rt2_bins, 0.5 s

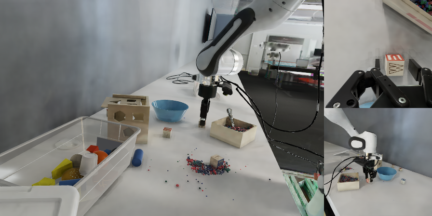R 412 -322 26, 0 0 -100, -1 100 0, 56. Camera 365 625 363, 23 -92 -30, -96 -27 9

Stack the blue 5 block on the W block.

0 125 143 178 127 128 120 95
